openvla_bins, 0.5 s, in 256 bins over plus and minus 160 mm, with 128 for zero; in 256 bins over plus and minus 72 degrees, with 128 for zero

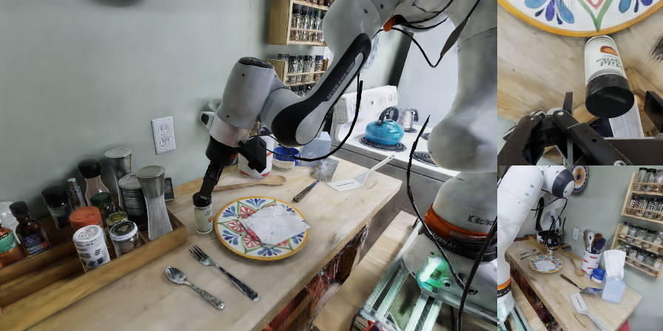R -112 74 628, -38 81 45, -8 46 -89, 72. Camera 472, 4 -89 -45

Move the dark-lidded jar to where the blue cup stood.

127 131 129 128 128 128 209
